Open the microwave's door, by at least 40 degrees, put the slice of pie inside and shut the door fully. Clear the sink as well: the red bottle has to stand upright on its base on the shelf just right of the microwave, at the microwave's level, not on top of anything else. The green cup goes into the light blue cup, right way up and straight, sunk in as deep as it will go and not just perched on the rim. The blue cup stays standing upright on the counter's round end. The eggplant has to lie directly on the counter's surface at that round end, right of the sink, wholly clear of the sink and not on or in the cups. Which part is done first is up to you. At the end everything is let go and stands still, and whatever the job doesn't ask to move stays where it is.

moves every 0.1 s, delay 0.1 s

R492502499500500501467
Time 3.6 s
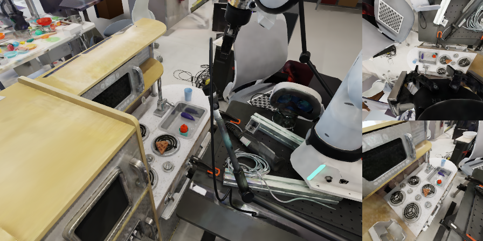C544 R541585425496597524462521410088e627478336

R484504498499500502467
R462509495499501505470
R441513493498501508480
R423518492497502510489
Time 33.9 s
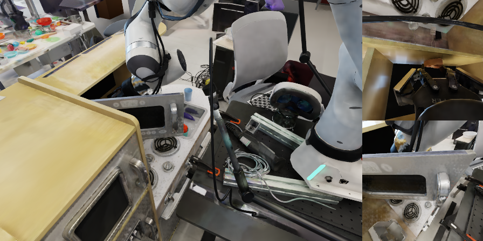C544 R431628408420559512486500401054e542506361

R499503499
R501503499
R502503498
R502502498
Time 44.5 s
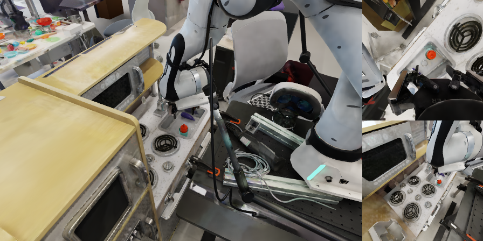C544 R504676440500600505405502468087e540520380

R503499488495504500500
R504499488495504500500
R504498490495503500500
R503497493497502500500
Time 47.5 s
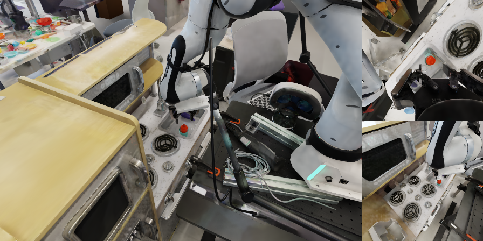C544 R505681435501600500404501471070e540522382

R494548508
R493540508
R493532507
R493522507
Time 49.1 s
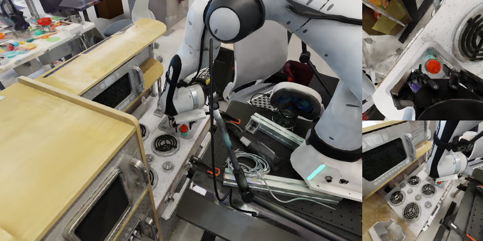C544 R504696437500600500404500472070e537536387

R501498499
R501498499
R501498499
R501498499
R501498499
R501498499
R501498499
R501498499
R501498499
R501498499
R501498499
R501498499
R501498499500500500460
R501498499500500500460
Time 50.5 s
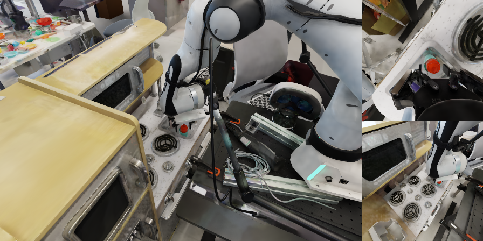C544 R504696437500600500404500472069e537536387

R501499499500500500460
R501499499500500500460
R501500499500500500460
R500500500500499500460
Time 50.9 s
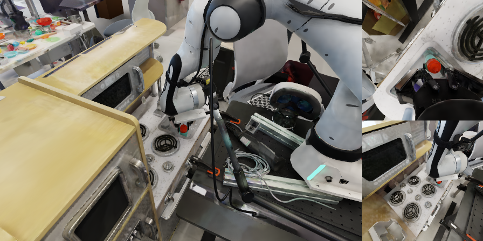C544 R504695437500600500404500472047e537536387

R500500500500499500460
R499500500500500500460
hold
hold
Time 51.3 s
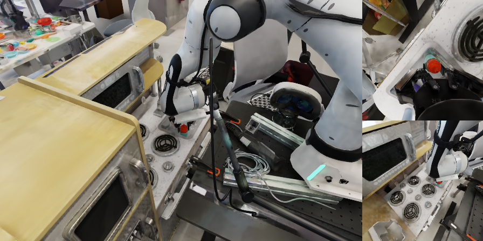C544 R504695437500600500404500471047e537535387

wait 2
R500499500
R500497500
R500494500
R500491500
R501480500
R502469499
R504448501500499499490
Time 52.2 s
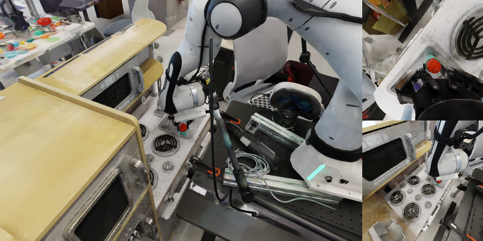C544 R503693438499600500404499472047e538533386

R506430502
R517429519499490498490
R527434536498482498490
R539448553497475497490
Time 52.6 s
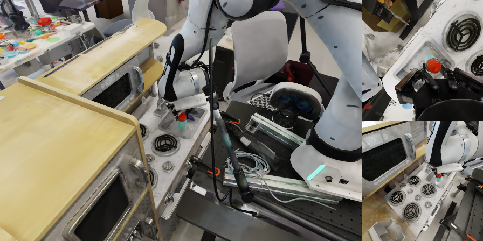C544 R503676442498600503406499467047e541521384

R546461565497472497490
R545470572498470497490
R539474575498469498490
R515479577498475498490e524511537
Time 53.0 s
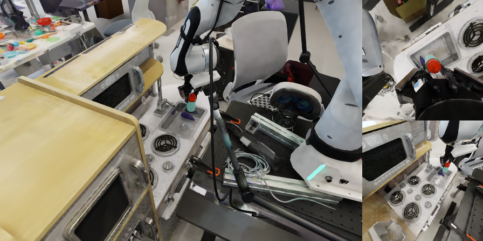C544 R515663461499600502418500443047e551513391

R493483578498481498490
R473490571498488499490
R463499565498493499490
R468513554499496498490
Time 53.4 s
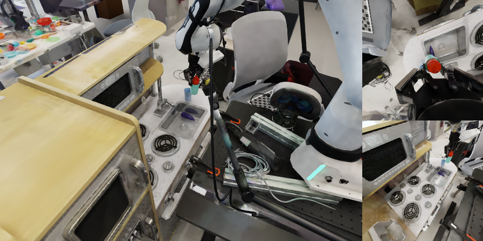C544 R517653482498600501429499430047e558514399

R477523547499497497490
R488527537499498497490
R495526530499498497490
R498520521499499497490
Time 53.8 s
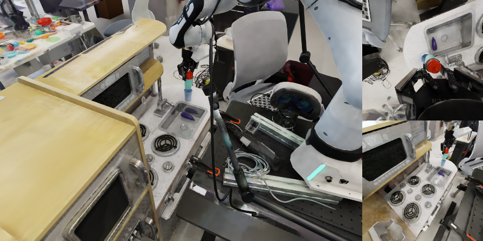C544 R510655493498600501431499428047e556523404

R498514514499499497490
R497510509499499497490
R497508506499498497490
R498507505499499497490
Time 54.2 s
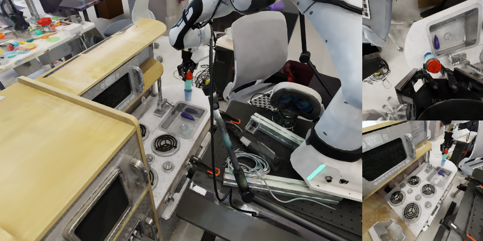C544 R510658497498600501431499428047e556528407

R499507505
R499507505
R499504506
R499501505
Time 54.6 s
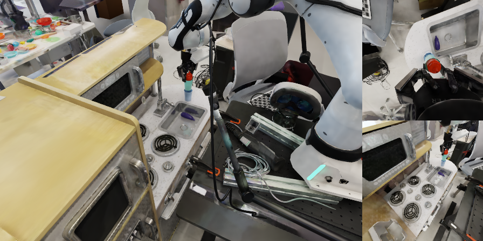C544 R510660497500600499432500427047e556530407

R499499503
R499498501
R500498500
R500498499
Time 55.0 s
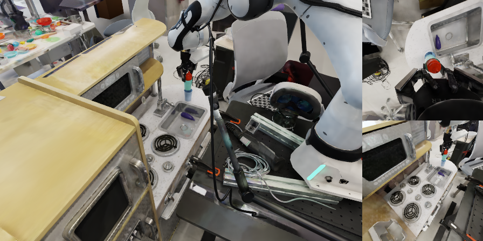C544 R510660498500600500431500427047e556532408

R501499498
R501499498
R501499498
R501499498
R501499498
R501499498
R501499498
R501499498
R501499498
R501499498
R501499498
R501499498
R501499499
R500498499
R500498499
R500498499
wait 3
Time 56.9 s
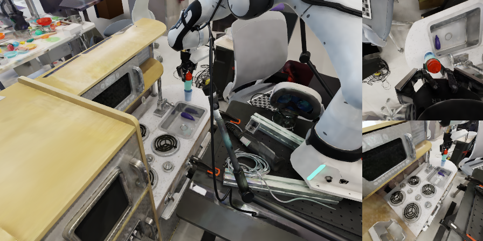C544 R510660497500600499431500427047e556531408

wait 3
R500502501
R500504501
R500506501
R500508501
R499509502
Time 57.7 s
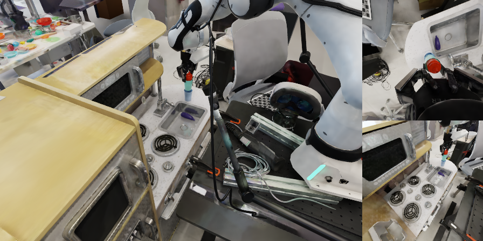C544 R510660497501600499431500428047e556531408

R498511502
R498513503
R498515503
R497516504
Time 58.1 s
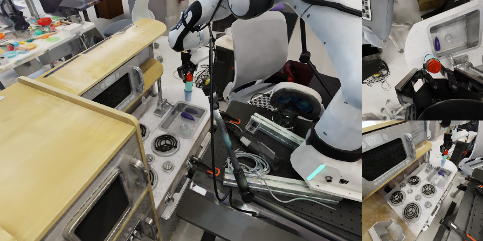C544 R511661496501600498431500428047e556531408

R497518504
R496518504
R495518505
R495518505
